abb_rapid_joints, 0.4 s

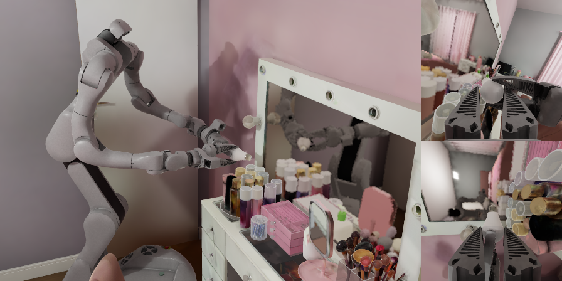R joints -72 -7 -1 -108 93 -38 -3, 510 4 280, 75 65 -14, -10 -9 -99, 60. L joints 61 37 21 -103 -43 2 -25, 517 9 277, 64 -75 -13, -70 -65 32, 70. Camera 591 -1830 1013, -10 93 -34, 99 10 0
T_ROB_R: MoveAbsJ [-71.6,-6.5,-0.6,-108.0,92.7,-38.1,-3.0], vmax, fine, tool0;
T_ROB_R: g_MoveTo 60.2;
T_ROB_L: MoveAbsJ [61.2,36.9,20.6,-103.0,-43.2,2.5,-24.8], vmax, fine, tool0;
T_ROB_L: g_MoveTo 69.8;

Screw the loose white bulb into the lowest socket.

T_ROB_R: g_MoveTo 53.6;
T_ROB_L: MoveAbsJ [61.2,37.0,20.6,-103.2,-42.8,2.7,-24.7], vmax, fine, tool0;
T_ROB_L: g_MoveTo 54.5;
